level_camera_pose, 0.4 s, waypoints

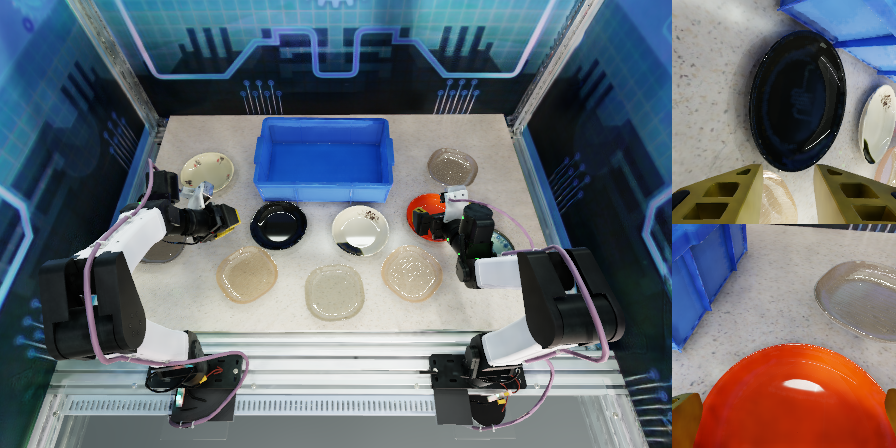R 261 771 492, -16 42 89, 98 -3 19, 96. L -246 752 434, 58 72 38, 73 -67 16, 28. Camera 846, 0 87 50, 100 0 0
R565693373484542589598497519096 L439688358558572538573433516028

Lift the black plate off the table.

L443705363561577519573436524028
